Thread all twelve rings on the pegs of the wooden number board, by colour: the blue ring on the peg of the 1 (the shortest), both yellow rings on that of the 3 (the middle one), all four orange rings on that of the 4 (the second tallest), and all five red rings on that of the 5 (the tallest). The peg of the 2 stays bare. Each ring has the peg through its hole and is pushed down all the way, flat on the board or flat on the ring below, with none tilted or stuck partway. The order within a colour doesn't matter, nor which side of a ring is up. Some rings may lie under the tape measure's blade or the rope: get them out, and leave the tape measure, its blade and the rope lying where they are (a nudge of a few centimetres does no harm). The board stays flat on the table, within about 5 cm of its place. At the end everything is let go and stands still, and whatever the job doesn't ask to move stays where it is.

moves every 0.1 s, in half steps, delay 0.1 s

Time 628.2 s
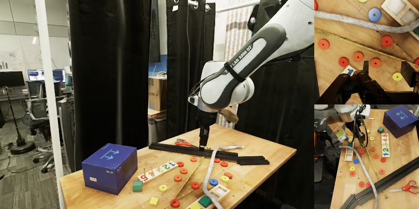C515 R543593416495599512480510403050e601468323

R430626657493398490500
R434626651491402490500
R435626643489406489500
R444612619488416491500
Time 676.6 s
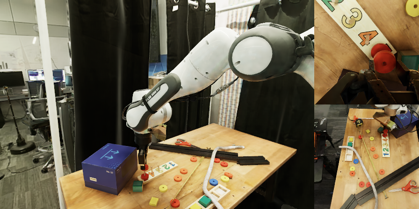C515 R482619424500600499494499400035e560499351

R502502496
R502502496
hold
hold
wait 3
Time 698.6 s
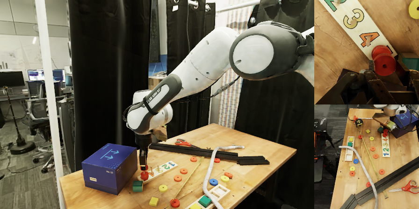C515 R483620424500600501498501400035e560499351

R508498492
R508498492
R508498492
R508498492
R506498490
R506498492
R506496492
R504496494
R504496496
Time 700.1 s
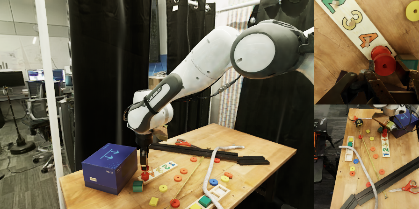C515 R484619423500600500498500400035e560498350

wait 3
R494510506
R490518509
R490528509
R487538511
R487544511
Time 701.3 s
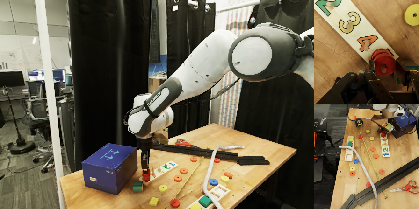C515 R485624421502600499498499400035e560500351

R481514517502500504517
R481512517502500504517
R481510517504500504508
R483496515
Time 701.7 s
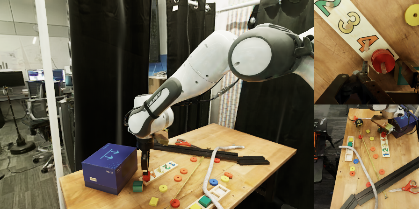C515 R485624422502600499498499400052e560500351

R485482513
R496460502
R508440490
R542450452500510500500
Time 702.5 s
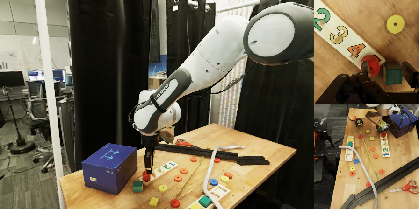C515 R492619413500600499488499401052e565490345

R644520347504552500500
R627522368504552502500
R608524389504550502500
R574524426504540504500
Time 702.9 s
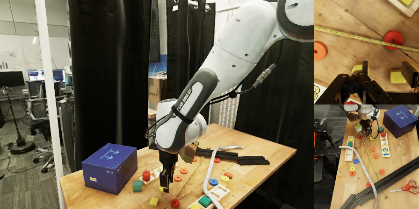C515 R510625393502600498464499407052e572480336

R548522456504530504500
R525516481504518504500
R510510497504510502500
R502502504504506502500
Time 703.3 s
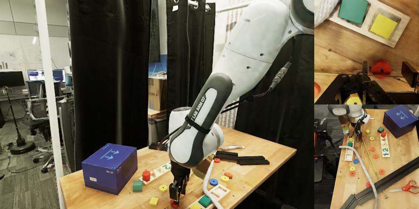C515 R519629384501600498451499413052e575478333

R496498506
R496498506
R496498506
R496498506
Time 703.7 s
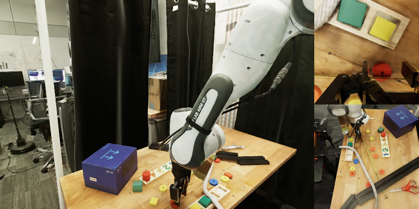C515 R519629384501600498449499414052e575478333

R496498508
R496498506
R498500504
hold
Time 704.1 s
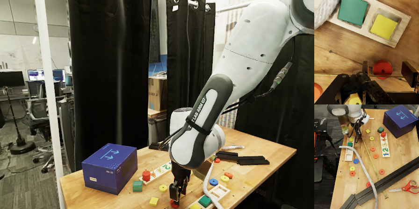C515 R518629385500600500449500414052e574478333

hold
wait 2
R498512498
R496522496
R496532496
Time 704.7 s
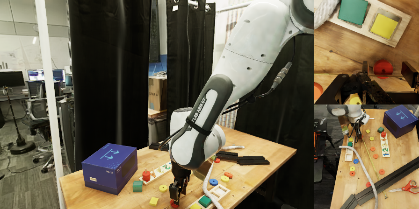C515 R519629385500600500449500414052e574478333

R496540496
R496538498
R494532498
R492522500
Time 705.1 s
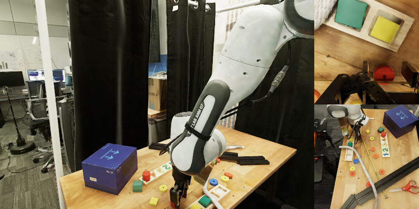C515 R519633384500600500448500415052e572479334

R490514501
R486508505
R482508507
R480508509
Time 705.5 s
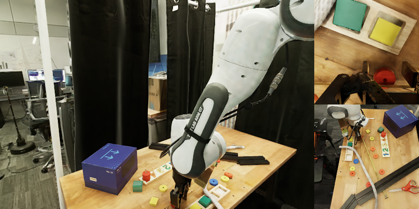C515 R519634384500600501448501415052e571480334

R480508509
R482508507
R484510503
R486510501
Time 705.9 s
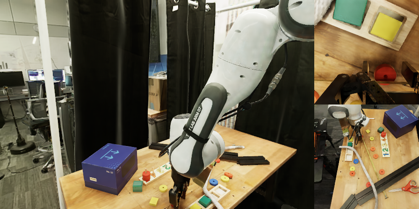C515 R518634385500600501448501415052e571481335

R488510501
R488508501
R490508501
R496506502498498500476
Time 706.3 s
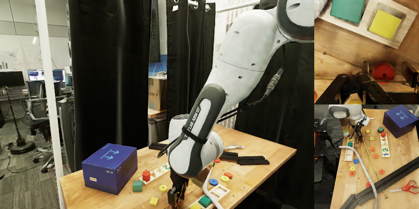C515 R517635385500600501448501414052e570481335

R500502502498498500476
R504502502498498500479
R504500502498498500489
R504500500498498498494
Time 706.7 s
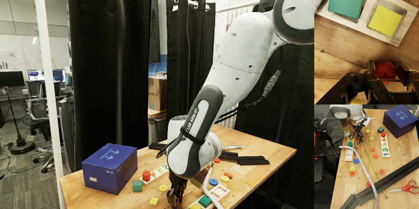C515 R516636385499600500449500414035e569482336

R502500498498500498494
R502500496500500498494
hold
hold
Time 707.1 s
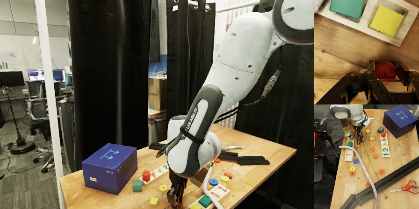C515 R516636386500600500449500414035e569482336

hold
hold
hold
hold
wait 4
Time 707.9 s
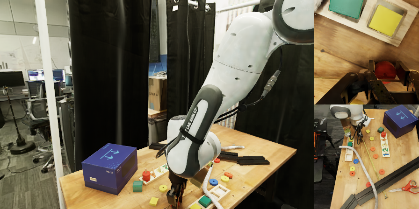C515 R516636385500600500449500414035e569482336

R504500500
R504500500
R504500500
hold
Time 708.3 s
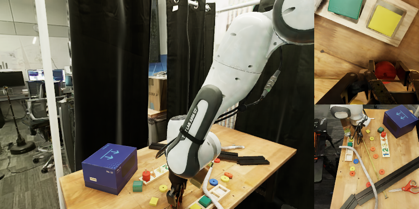C515 R516636385500600500449500414035e569482336

hold
hold
hold
hold
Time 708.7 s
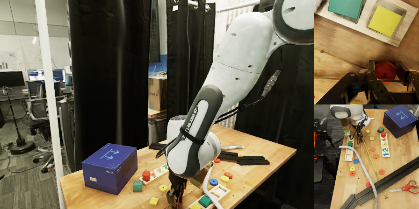C515 R516636385500600500449500414035e569482336

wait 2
R502502500
R500502500
R506502496
R512502493
R523502487
R531502482
R535502476
R537502474
R535502476
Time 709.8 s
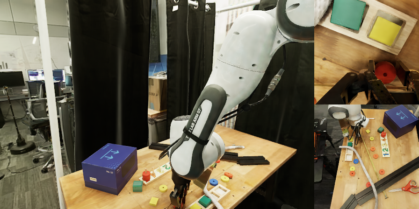C515 R519636384501600500448500414035e570481335

R531502478
R523502483
R515502489
R508502494
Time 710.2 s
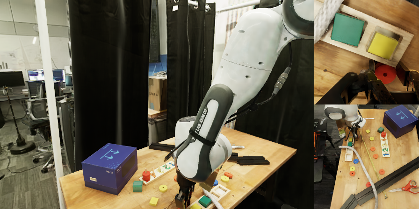C515 R523636381501600500448500415035e572479334

R504502496
R494502502
R486502507
R486502507
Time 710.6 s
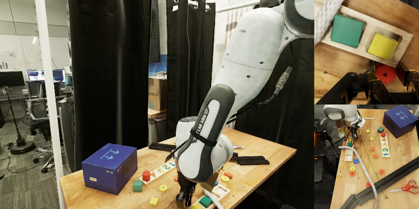C515 R524636381501600500448501415035e572479334

R486502507
R486502507
R486502507
R486502507
R486502507
R488504507
R490504505
R494504504
R498504502
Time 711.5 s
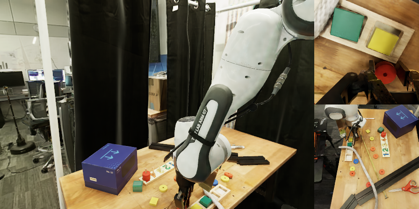C515 R522636382500600500449501414035e572480334

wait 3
R502488498
R502472498
R500436500498498500490
R500402500498496500490
R476390531498484502490
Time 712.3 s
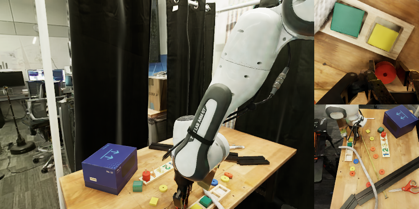C515 R521634382501600500450501413035e572479334

R455388560500474502490
R427410596500458502490
R408434624500448500490
R395454641500442498490
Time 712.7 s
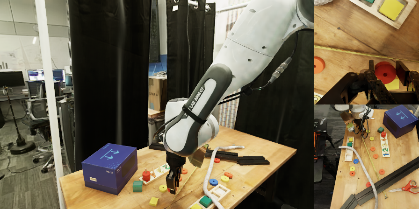C515 R512620391499600501464500407035e576477333

R384472650498438496490
R391492637498440496490
R398502623498442498490
R423514590498454498490
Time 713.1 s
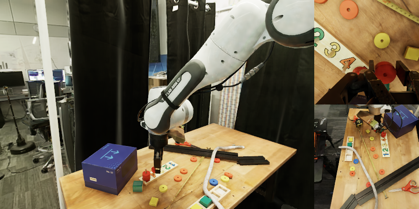C515 R497614411499600501494501400035e570484341

R445520565498466498490
R466516538498480498490
R479510521498488498490
R490504509
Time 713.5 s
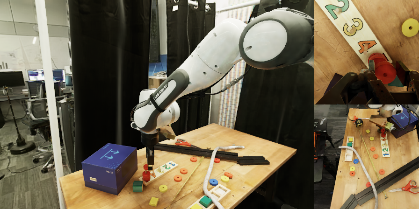C515 R489619421500600500511500401035e564494349

R494500504
R498494502
R500490500
R502490500
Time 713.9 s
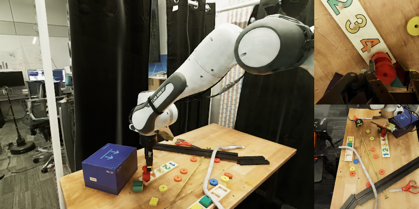C515 R488620422500600500513500401035e562496350

R502488500
R502486500
R502486500
R502486498
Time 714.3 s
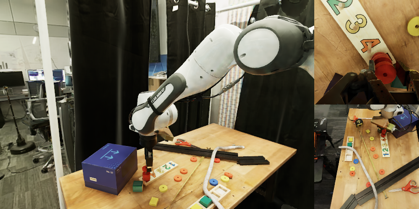C515 R488621422500600500513500401035e562496350

R502488498
R502490496
R504492496
R504494496
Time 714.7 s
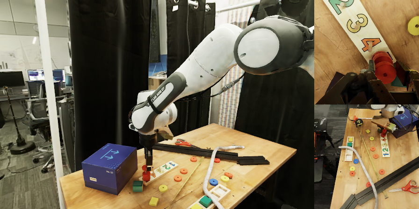C515 R488620422500600500513500401035e562496350

R504494496
R504496496
R504498496
R504500496
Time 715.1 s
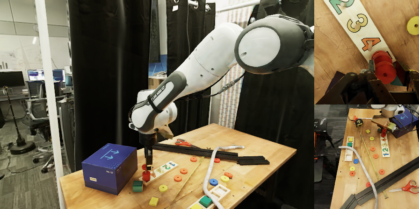C515 R488619422500600500513500401035e563496350

R504502496
R504502496
hold
hold
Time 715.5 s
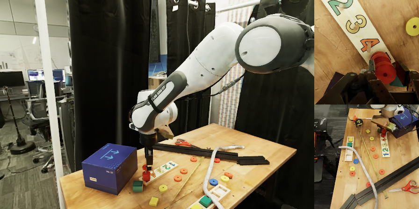C515 R488619422501600499513499401035e563495350

hold
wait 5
R498502500
R498502498
R500504500
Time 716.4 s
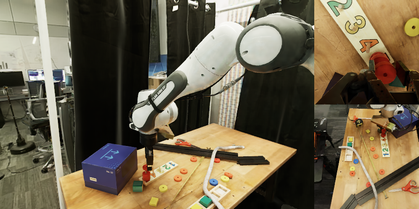C515 R489619421501600499513499401035e563495350

R502504502
R500504500
R498504500
R500504502
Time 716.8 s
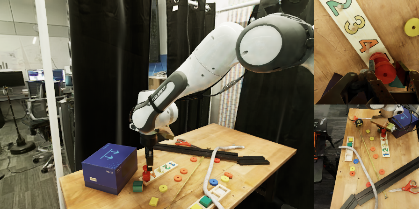C515 R489620421500600499513499401035e563495350

R500504504
R498504502
R498504502
R498506502
R500506504
R498506502
R496506502
R496506504
R498506506
R496508506
R494508504
R496508506
R496508508
R496510508
R494510508
R494510508
R492510508
R492510508
R492510508
R492510508
R492510508
R494510508
R494510508
R494508506
